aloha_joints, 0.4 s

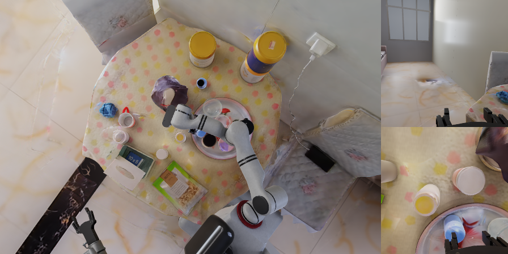R joints 62 80 -117 -46 -109 -100 177, 370 -312 124, -16 -8 -98, 35 -94 1, 48. L joints -11 -119 50 85 110 57 -120, 515 320 213, 92 -28 -28, -28 -96 5, 63. Camera 305 -203 1534, 6 -6 -100, -78 -63 -1
[-0.190, -2.069, 0.869, 1.486, 1.927, 0.992, -2.088, 1.00, 1.081, 1.401, -2.049, -0.802, -1.904, -1.747, 3.090, 0.77]

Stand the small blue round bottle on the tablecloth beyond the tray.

[-0.190, -2.069, 0.869, 1.486, 1.927, 0.992, -2.088, 1.00, 1.078, 1.425, -2.059, -0.832, -1.905, -1.757, 3.123, 0.78]
